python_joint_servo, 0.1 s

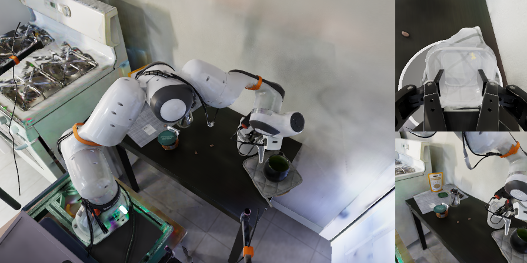R joints -22 42 -16 -91 52 113 29, 615 -271 108, 26 54 -80, 96 -15 21, 51. Camera -161 -544 1080, 51 38 -78, 60 -80 0
arm.servo_j([-0.386, 0.734, -0.284, -1.586, 0.907, 1.973, 0.512])
arm.gripper.move(0.051)

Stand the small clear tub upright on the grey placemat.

arm.servo_j([-0.390, 0.723, -0.294, -1.579, 0.898, 1.952, 0.517])
arm.gripper.move(0.070)
